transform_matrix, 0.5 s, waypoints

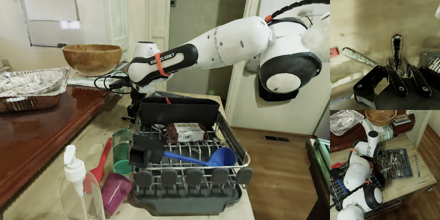R 831 -39 18, 17 4 -99, 11 -99 -2, 30. Camera 396 604 454, 36 -82 -45, -91 -42 4
matrix: 0.980 0.106 0.166 0.831 0.101 -0.994 0.036 -0.039 0.169 -0.018 -0.985 0.018; gripper: 0.030

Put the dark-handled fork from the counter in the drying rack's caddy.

matrix: 0.977 0.128 0.169 0.832 0.126 -0.992 0.026 -0.039 0.171 -0.004 -0.985 0.015; gripper: 0.000
